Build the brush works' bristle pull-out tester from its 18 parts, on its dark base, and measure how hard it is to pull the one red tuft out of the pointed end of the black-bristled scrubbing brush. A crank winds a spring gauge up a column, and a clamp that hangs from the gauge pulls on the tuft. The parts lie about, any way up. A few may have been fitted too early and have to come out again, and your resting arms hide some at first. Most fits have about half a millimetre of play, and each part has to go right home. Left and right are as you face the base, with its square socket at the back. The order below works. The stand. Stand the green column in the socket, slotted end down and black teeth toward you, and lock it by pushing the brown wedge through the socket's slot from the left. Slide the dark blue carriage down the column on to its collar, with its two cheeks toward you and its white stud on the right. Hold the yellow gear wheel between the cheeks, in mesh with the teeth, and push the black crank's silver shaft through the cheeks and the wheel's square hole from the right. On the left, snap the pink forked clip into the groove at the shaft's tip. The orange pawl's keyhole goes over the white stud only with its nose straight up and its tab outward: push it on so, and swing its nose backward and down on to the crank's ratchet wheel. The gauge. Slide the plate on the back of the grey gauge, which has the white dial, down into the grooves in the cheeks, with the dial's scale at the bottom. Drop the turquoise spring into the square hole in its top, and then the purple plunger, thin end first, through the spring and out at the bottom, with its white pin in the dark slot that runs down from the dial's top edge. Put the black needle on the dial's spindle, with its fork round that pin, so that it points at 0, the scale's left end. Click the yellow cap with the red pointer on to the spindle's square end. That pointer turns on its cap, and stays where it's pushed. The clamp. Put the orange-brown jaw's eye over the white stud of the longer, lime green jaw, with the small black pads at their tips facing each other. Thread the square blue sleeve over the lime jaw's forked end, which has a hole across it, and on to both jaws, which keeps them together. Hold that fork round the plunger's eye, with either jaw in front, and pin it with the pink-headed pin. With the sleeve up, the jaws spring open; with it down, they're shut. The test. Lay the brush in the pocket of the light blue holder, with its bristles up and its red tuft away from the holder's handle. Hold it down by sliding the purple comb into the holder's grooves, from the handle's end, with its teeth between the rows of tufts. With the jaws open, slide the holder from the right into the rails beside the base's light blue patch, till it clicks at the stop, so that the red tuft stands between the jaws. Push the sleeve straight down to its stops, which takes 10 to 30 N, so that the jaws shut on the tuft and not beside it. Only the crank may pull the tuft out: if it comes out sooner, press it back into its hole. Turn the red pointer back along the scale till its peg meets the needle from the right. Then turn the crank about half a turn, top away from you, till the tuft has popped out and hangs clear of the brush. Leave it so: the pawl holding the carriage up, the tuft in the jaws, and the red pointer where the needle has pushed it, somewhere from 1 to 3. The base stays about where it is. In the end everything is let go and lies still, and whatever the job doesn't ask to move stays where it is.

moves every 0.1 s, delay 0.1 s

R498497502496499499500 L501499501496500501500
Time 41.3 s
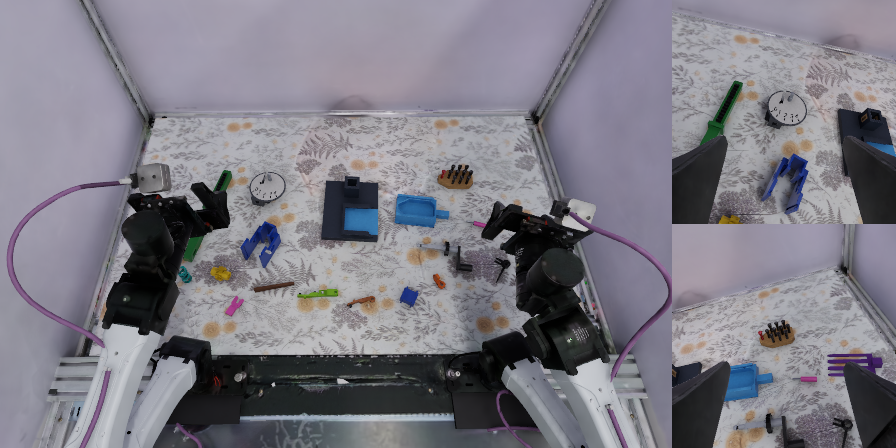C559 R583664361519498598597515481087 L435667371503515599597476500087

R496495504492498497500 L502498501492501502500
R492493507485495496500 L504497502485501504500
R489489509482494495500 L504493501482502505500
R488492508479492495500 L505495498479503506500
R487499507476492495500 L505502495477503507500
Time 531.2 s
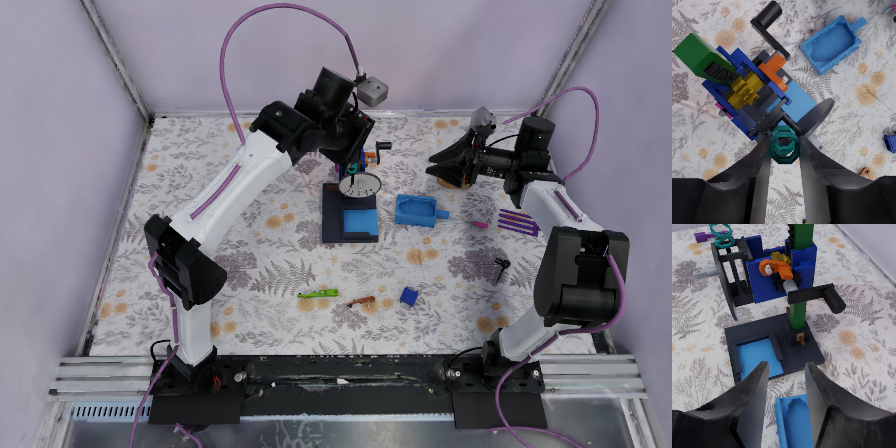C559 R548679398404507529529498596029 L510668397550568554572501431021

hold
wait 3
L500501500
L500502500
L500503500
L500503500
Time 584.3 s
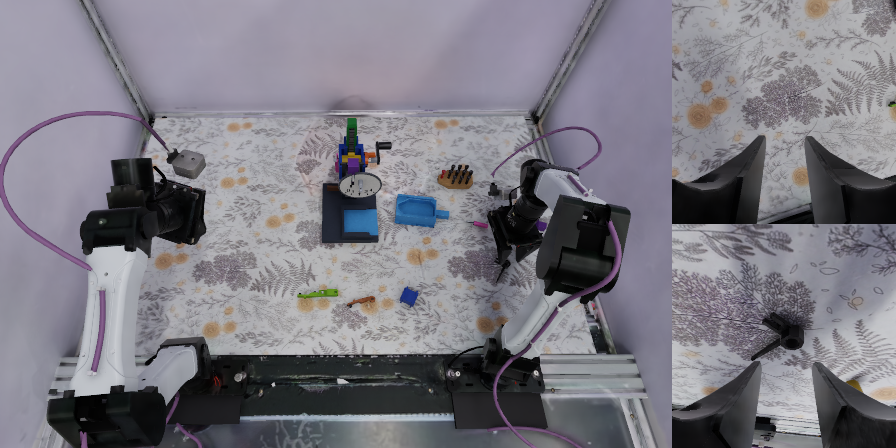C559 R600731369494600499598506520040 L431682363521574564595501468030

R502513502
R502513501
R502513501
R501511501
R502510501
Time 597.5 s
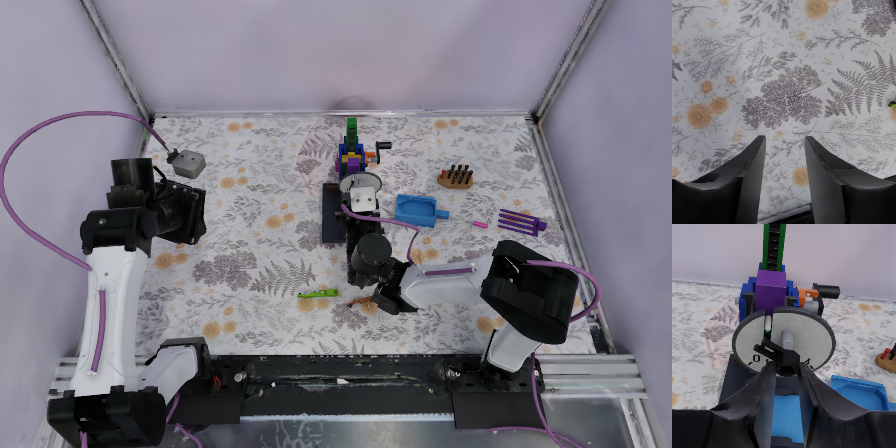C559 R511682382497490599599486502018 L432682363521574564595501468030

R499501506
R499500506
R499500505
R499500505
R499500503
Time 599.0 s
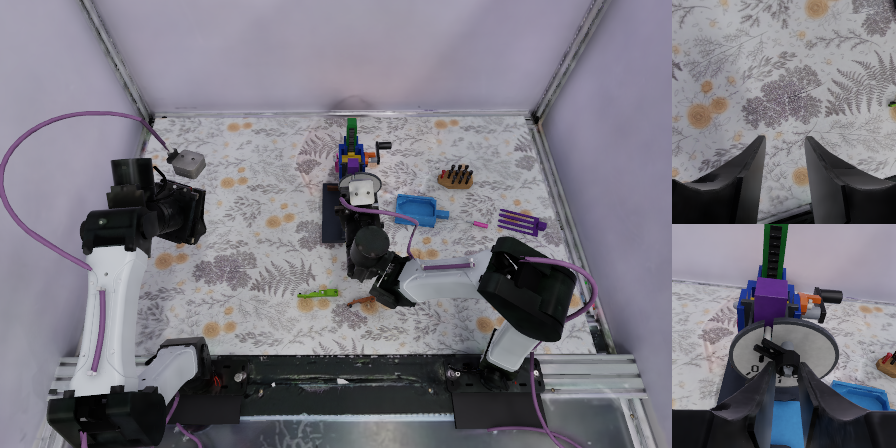C559 R511682385497491600599484502018 L432682363521574564595501468030

R501499505
R501499505
R501499505
R500499505499501501500
R500500505
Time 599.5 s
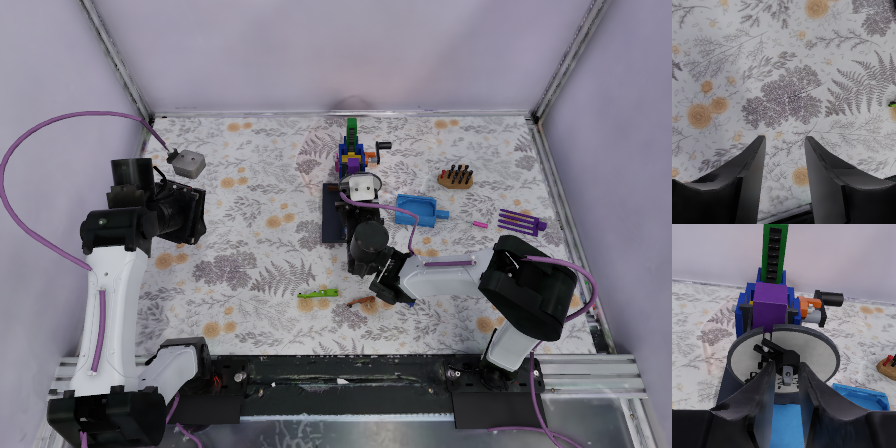C559 R511682387496492600599484502019 L432682363521574564595501468030

R500500504
R501501502
R501500502
R501500502
R501500502
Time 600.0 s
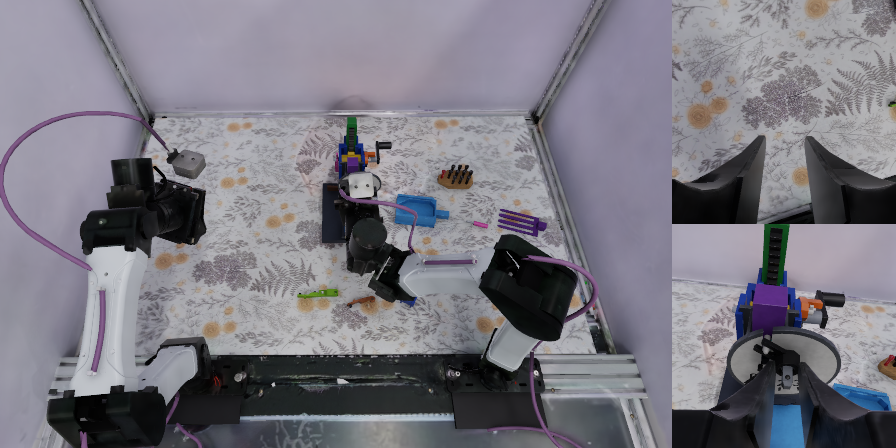C559 R510682388496493600599485502019 L432682363521574564595501468030

R501500502
R502500501
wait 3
R501500500500500500523
R501500499500500500523
R500500499500500500518
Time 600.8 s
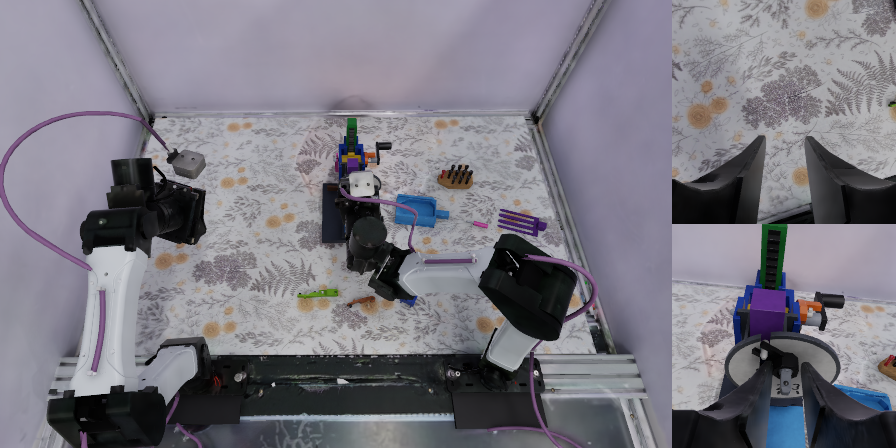C559 R511682388497493600599485502032 L432682363521574564595501468030

R499500497
R498501493
R498501488
R500501485
R500502483
R504503483
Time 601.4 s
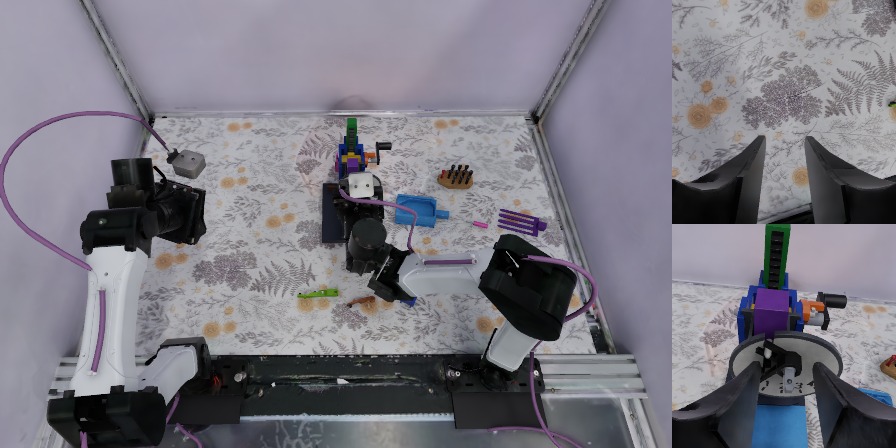C559 R510682387496492600599486503041 L432682363521574564595501468030

R507502484
R508501484
R508499484
R508499486
R508499489
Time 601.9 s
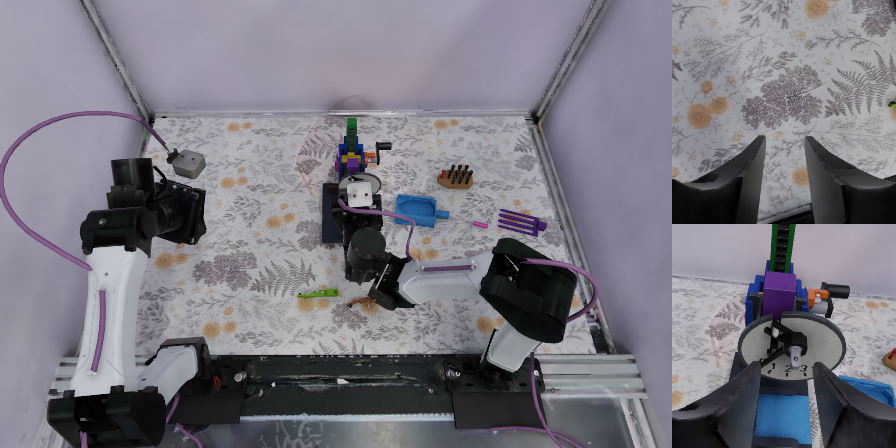C559 R509683383495492600599486503041 L432682363521574564595501468030

R508499492
R508500493
R507500493
R507500493
R506499495
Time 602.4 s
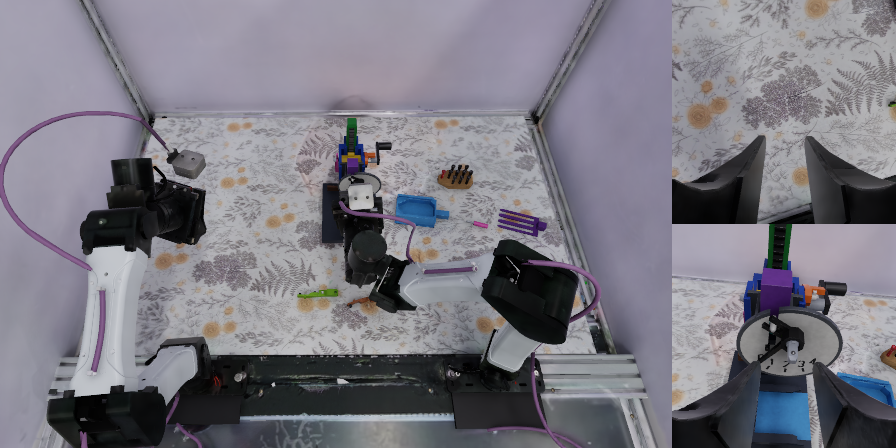C559 R510683382496492600599486503041 L432682363521574564595501468030

R504499497
R502500499
hold
R499502500
hold
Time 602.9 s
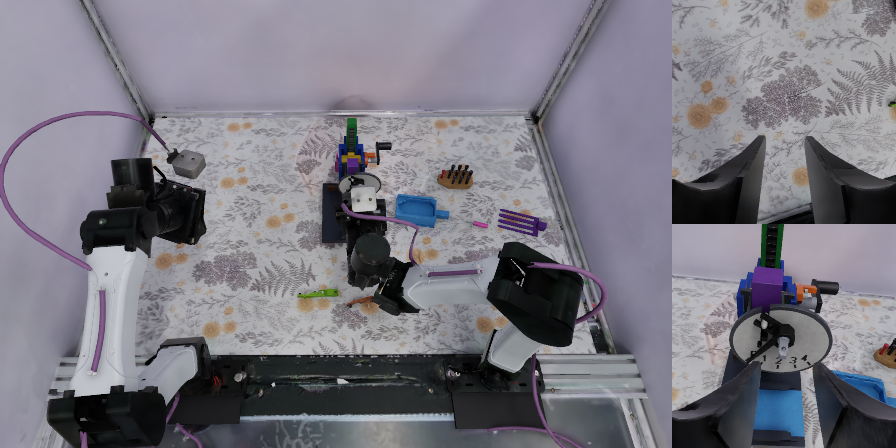C559 R511682381497492600599485502041 L432682363521574564595501468030

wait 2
R502499492498500496500
R505497484497501494500
R515497486494502486500
R524499493492504480500
R533507504489505475500
R536514510487506471500
R539518515485506470500
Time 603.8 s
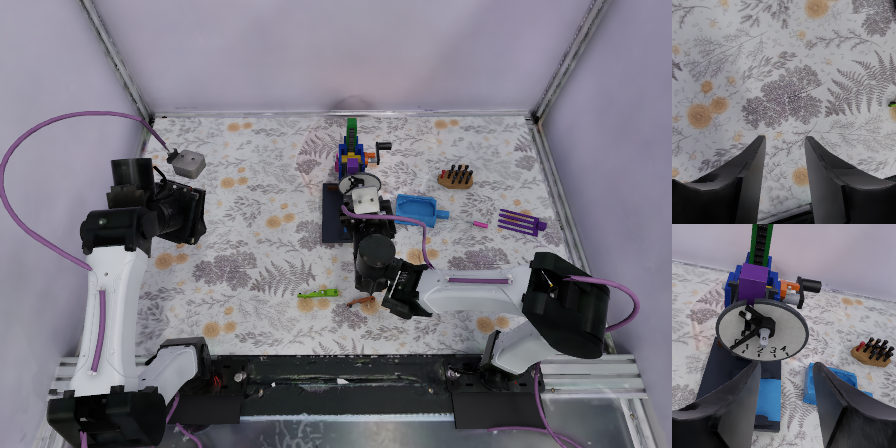C559 R516679377498497600596473501041 L432682363521574564595501468030

R538518515484504470500
R537515514483503473500
R537512513482502475500
R538511512481502477500
R540512511480502478500
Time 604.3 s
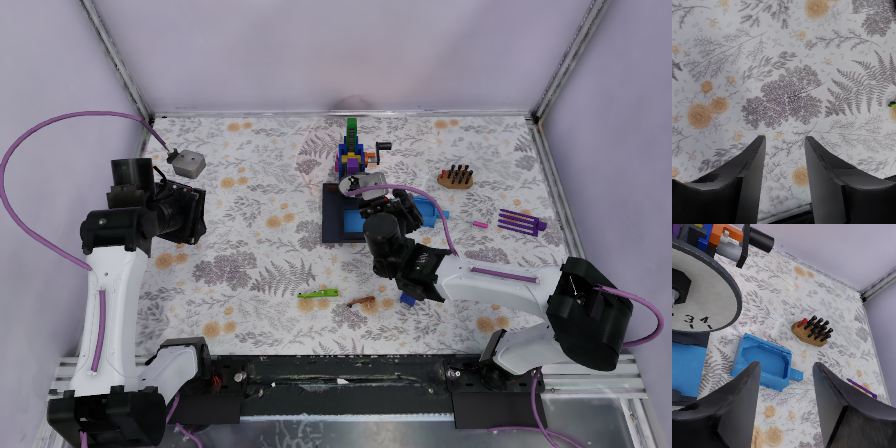C559 R532686382508514599583444501041 L432682363521574564595501468030

R542513508479502479500
R544514506478502480500
R545513502476503482500
R545513500476503484500
R530508499482502489500
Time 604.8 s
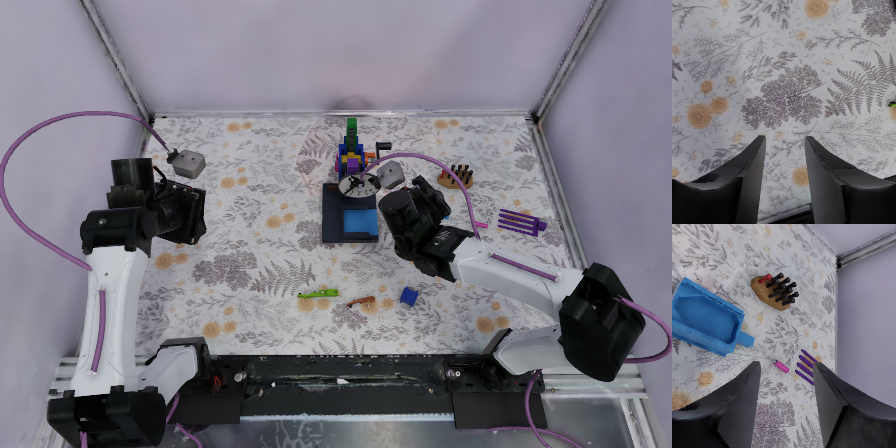C559 R549692386520534592567427512041 L432682363521574564595501468030

R531509496481502490500
R534508495480502491500
R528504497484502494500
R533505495482504494500
R534507492479503494500
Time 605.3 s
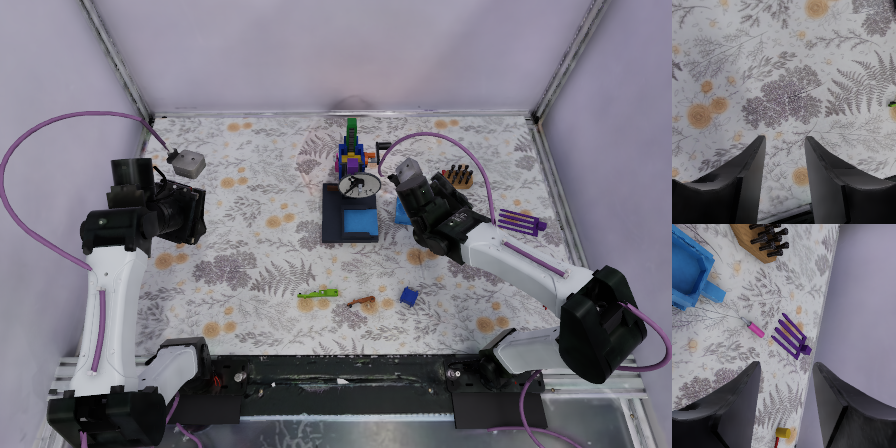C559 R562696385530549582559423525041 L432682363521574564595501468030

R541507490476505494500
R546510488474506494500
R544513485472506496500
R541516483470505497500
R540516481469506500500
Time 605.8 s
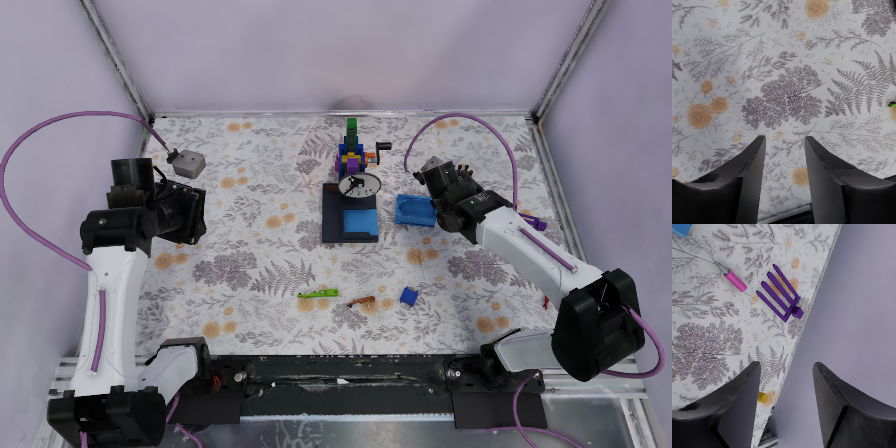C559 R578699382540565564557428538041 L432682363521574564595501468030

R539515479469506502500
R537515477470506504500
R536515475470506506500
R533515474471506509500
R532514474472506511500
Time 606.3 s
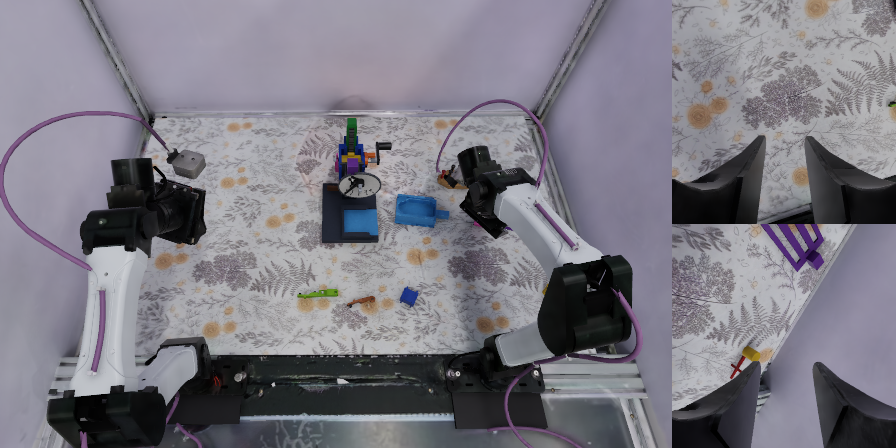C559 R595704376544583536564444553041 L432682363521574564595501468030

R529513473473506513500
R527513472474507515500
R525514472475507518500
R524515472477508519500
R523517471479508521500
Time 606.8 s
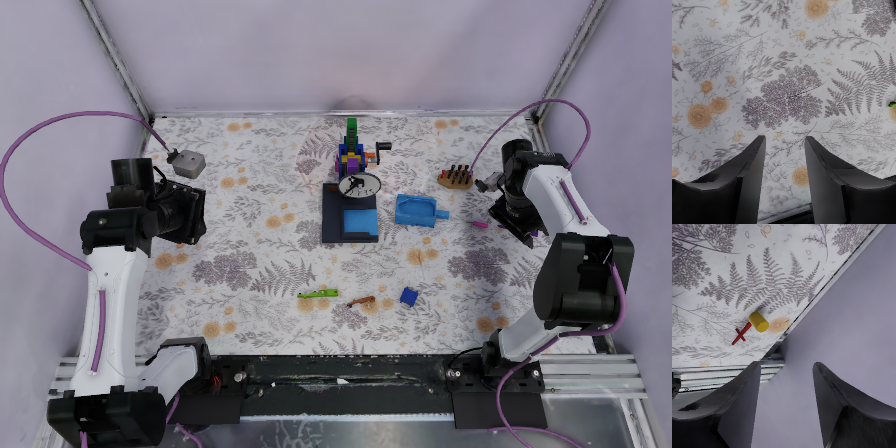C559 R608709369534594507577468556041 L432682363521574564595501468030

R520517471481508523500
R518519472483508524500
R515520475486508524500
R508516480489506520500
R503514483492504518500
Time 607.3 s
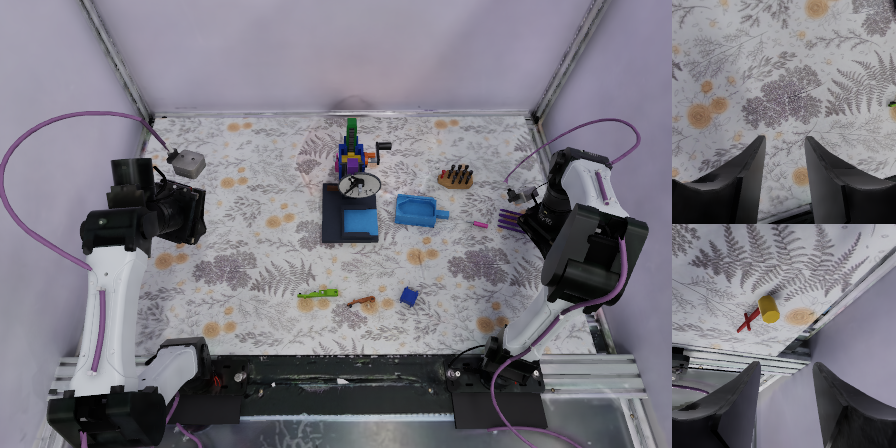C559 R619717361512598487588496548041 L432682363521574564595501468030

R500512486494503515500
R500511488495503514500
R500511488495504512500
R498509489495503510500
R497508491496502509500
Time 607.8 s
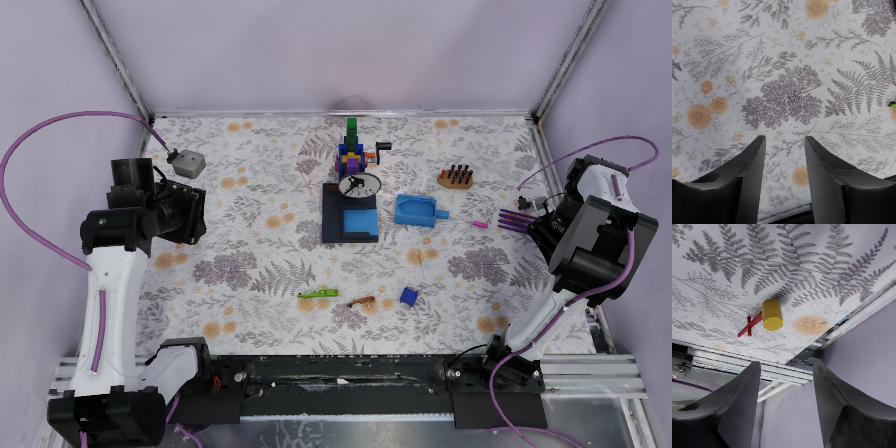C559 R622722357500598482589508544041 L432682363521574564595501468030

R496508491496502508500
R495510491496502507500
R495512490496502507500
R495512490496502507500
R494510490496502507500
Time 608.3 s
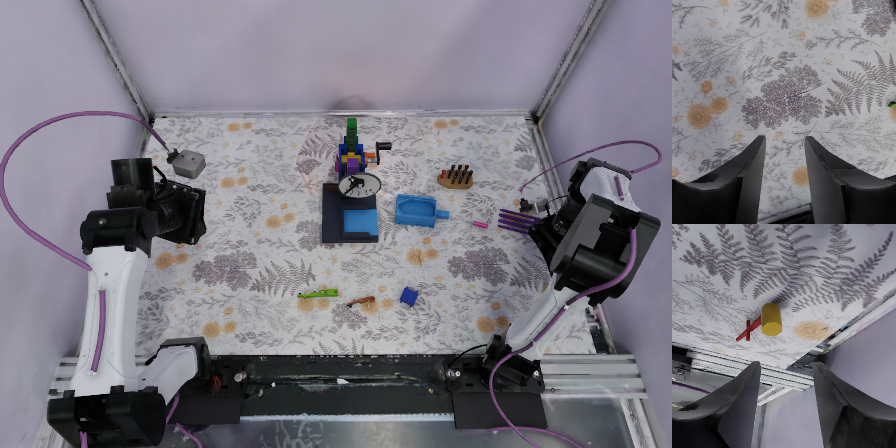C559 R623724357498598482589510544041 L432682363521574564595501468030

R495507491496502506500
R494506491496502506500
R494505491496502506500
R493505491496502506500
R494504491496502505500
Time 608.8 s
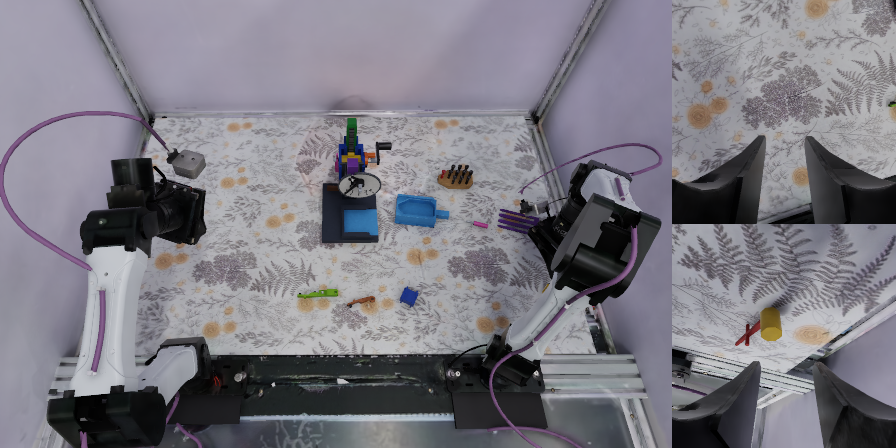C559 R623725356496598482589511543041 L432682363521574564595501468030

R494502492496501504500
R495500494497500503500
R497499495498500502500
R498499497
R499499498
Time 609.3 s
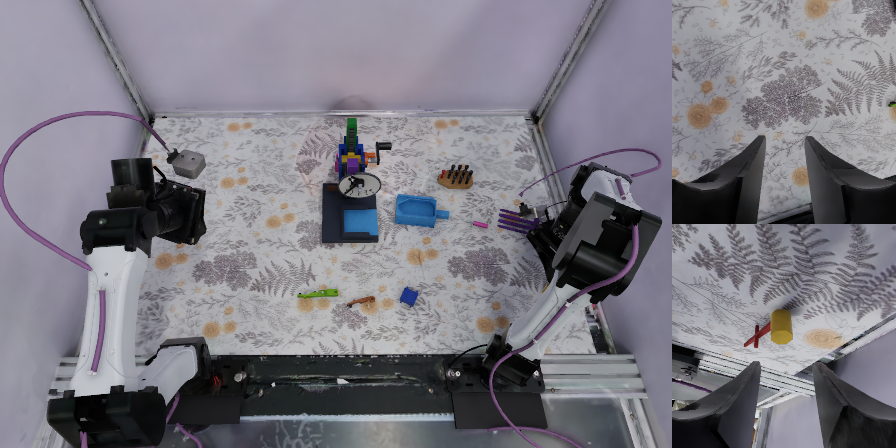C559 R622726355492598480589516542041 L432682363521574564595501468030

hold
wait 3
R500509499499501501500
R499516497499502502500
R499521496498503502500
R500520499500503501500
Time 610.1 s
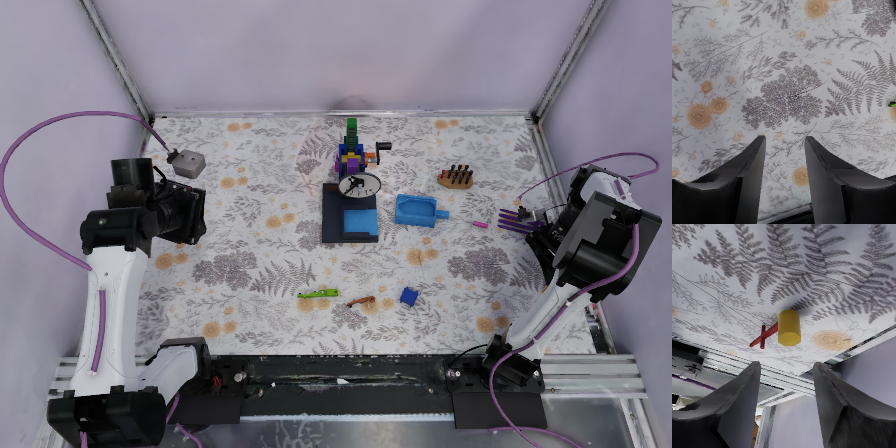C559 R620728352489597476589520541041 L432682363521574564595501468030

R502517504502503499500
R503514506504502498500
R503513506504502498500
R503513505503502498500
R504512506503502498500
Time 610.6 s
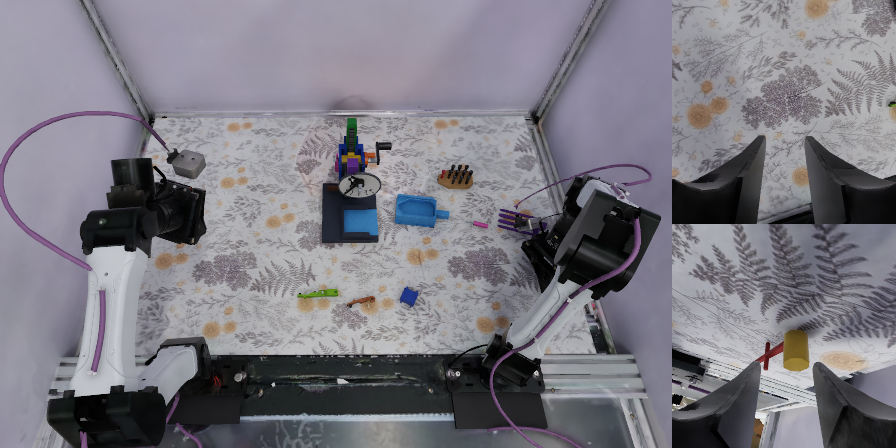C559 R620733350487596475589522539041 L432682363521574564595501468030

R504512505503502498500
R504510505503502498495
R503509505503502498495
R503507506503502498500
R503505506503501498500
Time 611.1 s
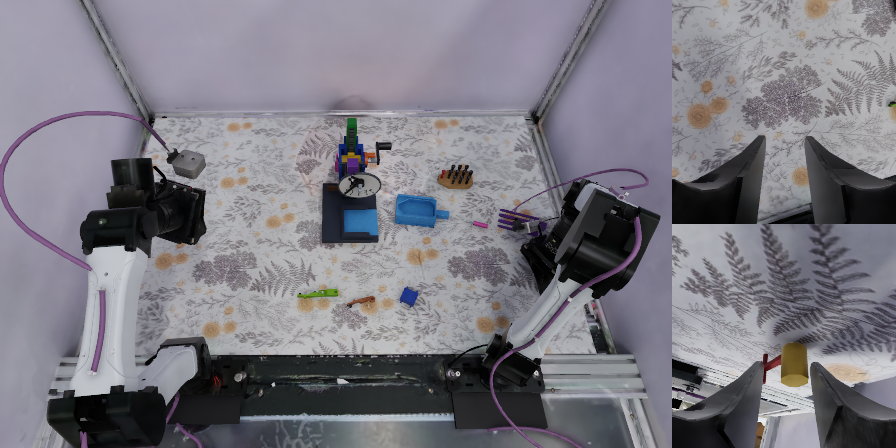C559 R620736350487596475589522539037 L432682363521574564595501468030

R503504506503501498500
R503504506503501498500
R503503506502502498500
R503503506502502498500
R503502506
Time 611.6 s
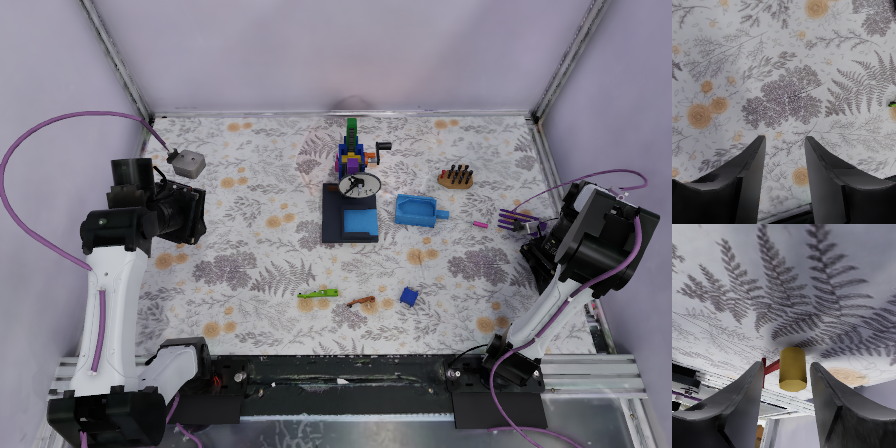C559 R620737350488596476589521539037 L432682363521574564595501468030

R503501505
R502500504
R502499503
R501499502
R501499502
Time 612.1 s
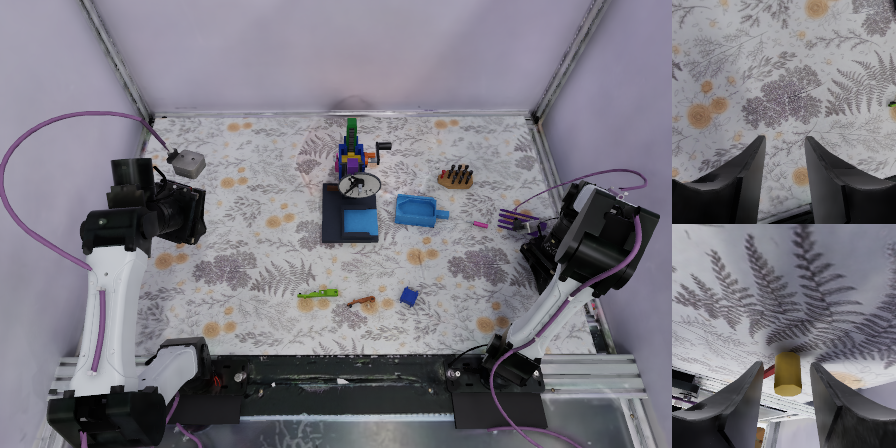C559 R620737351488597477590520538037 L432682363521574564595501468030

R501499502
R501499502
R501499502
R501499502
hold
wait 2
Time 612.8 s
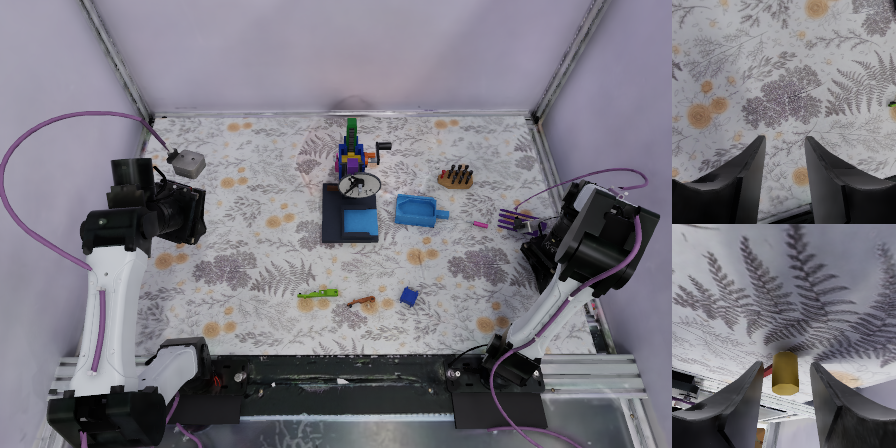C559 R620737352489597477590519538037 L432682363521574564595501468030

hold
R500500499500499501472
R500500499500499501472
R500500499500499500480
R500500500500499500492
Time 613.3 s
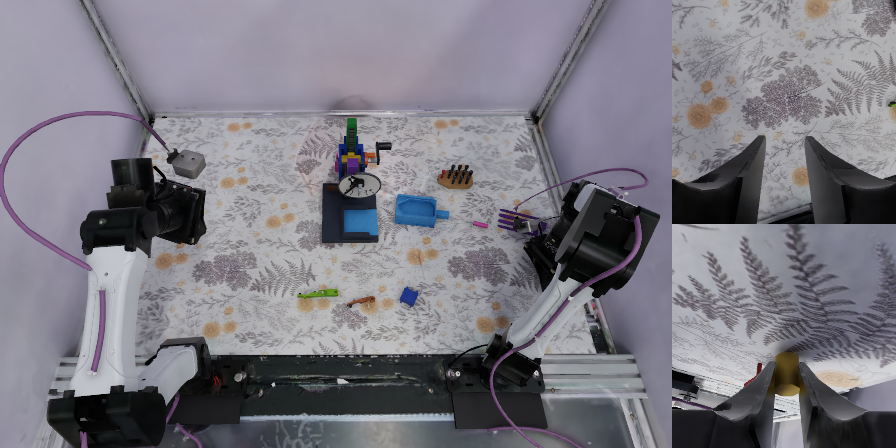C559 R620737352489597477590519538018 L432682363521574564595501468030

R500500499500500500492
R500500499500500500492
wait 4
R500496500
R501492500
R500482500
R500472500
R499456503500498498490
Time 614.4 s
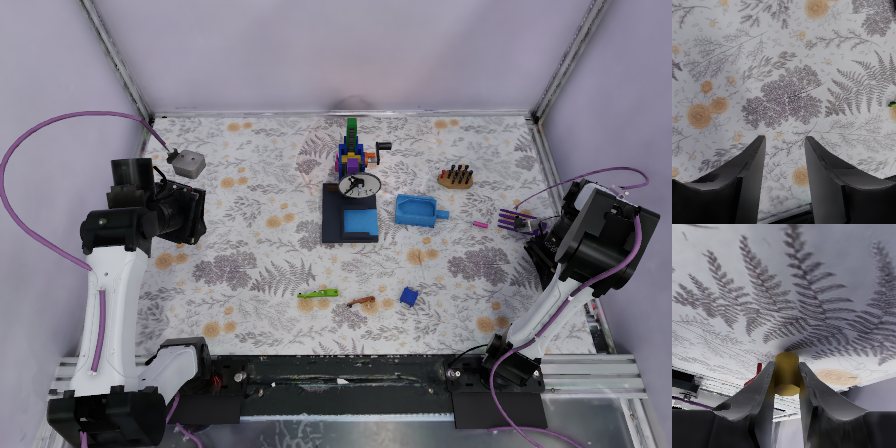C559 R621736352489597477590519538018 L432682363521574564595501468030

R498444505501497496490
R494437510504492491490
R488436514505488487490
R483445515506485484490
R484453516507486482490
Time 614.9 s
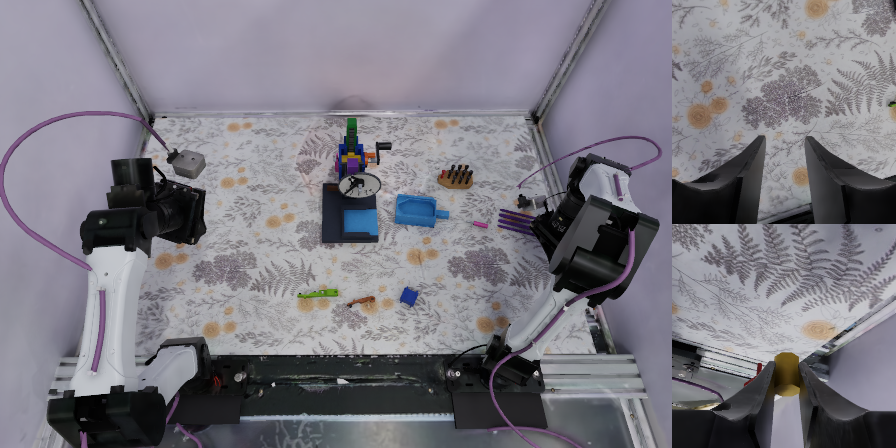C559 R619719359497599484588510547018 L432682363521574564595501468030

R486463516509487481490
R488468519511489480490
R488471523514489480490
R487474526516489480490
R486477528518490481490
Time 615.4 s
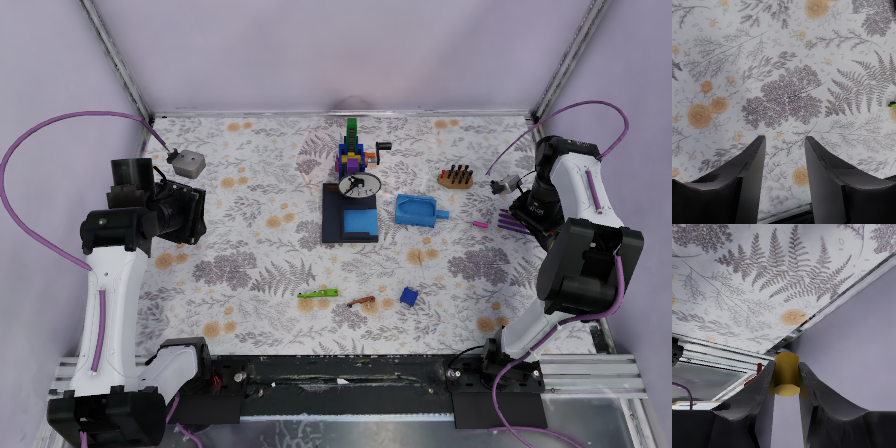C559 R610707366517599498575488565018 L432682363521574564595501468030

R484480529520491482490
R482480530522492483490
R480480532524492484490
R477478533526492485490
R475478534528493486490
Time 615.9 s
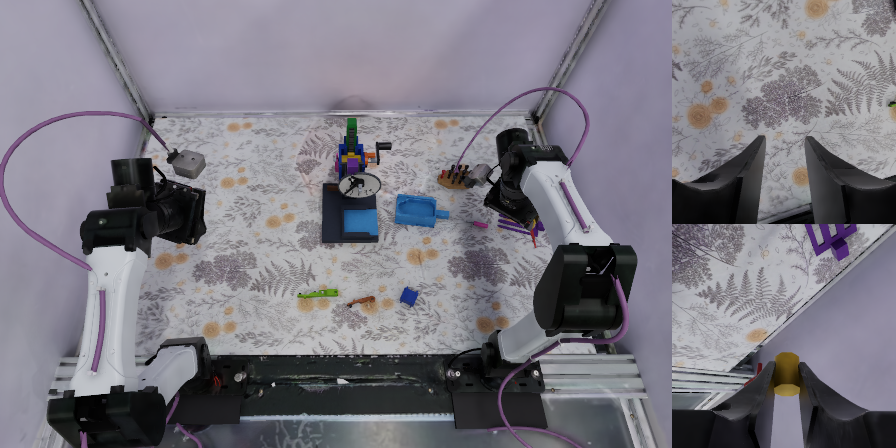C559 R600702376530593522559464572018 L432682363521574564595501468030

R472477533529494488490
R471476533530494490490
R481479526525498493490
R480478524526499495490
R476477524528499496490
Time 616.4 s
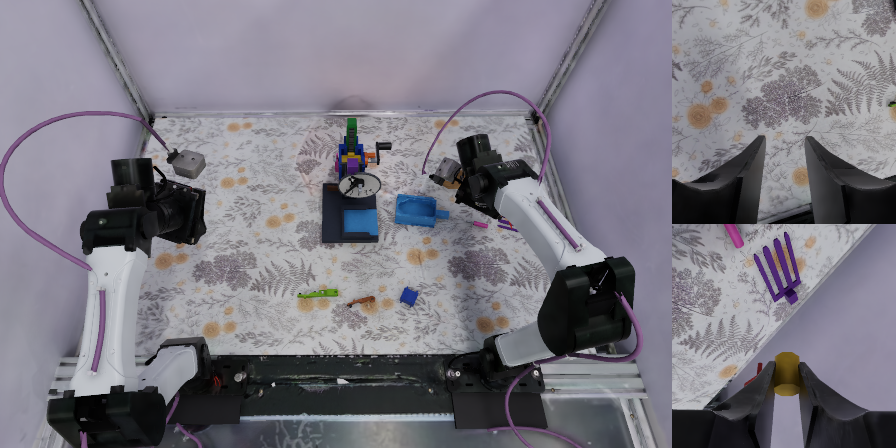C559 R587698384533581548543442569018 L432682363521574564595501468030

R480480519524500497490
R473478519526498499490
R471476519528499500490
R477478516525500500490
R470476515527499502490
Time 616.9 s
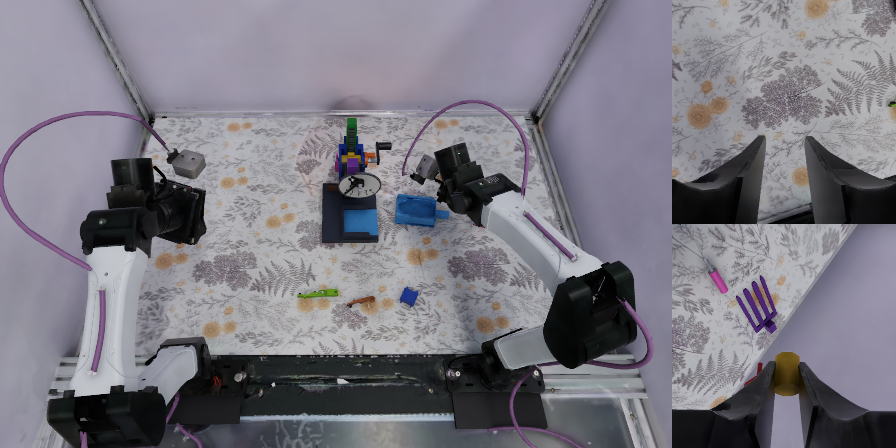C559 R576695389530569566536428560018 L432682363521574564595501468030

R469474515529499504490
R475476511526501504490
R469475509527500507490
R467473509529500509490
R474476506526501508490
